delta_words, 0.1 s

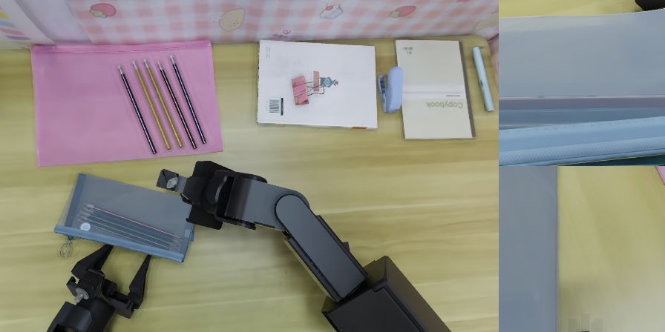R -82 610 64, -65 74 17, 25 0 97, 0. L -171 609 -44, 33 47 82, 93 -1 -37, 65. Camera 624, 6 98 18, 100 -6 0

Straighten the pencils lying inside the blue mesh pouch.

R left 1 up 1 near 2 tipaway 0 L away 1 tipaway 0 open 2
